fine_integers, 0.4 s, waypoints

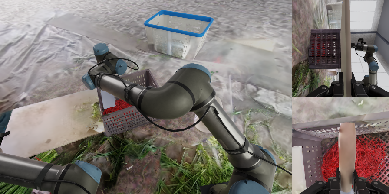R 722 194 299, 16 7 -98, 12 -99 -5, 22. L 459 775 266, 42 -91 0, 0 0 100, 14. Camera 15 7 966, 64 -5 -76, -13 -99 -4
72244,19374,29860,-30656,-1736,-2525,2207,45950,77460,26557,15444,3416,3459,1395

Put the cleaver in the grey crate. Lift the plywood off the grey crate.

71816,21073,17503,-30670,-1713,-2505,2,45951,77464,26569,15439,3421,3459,30
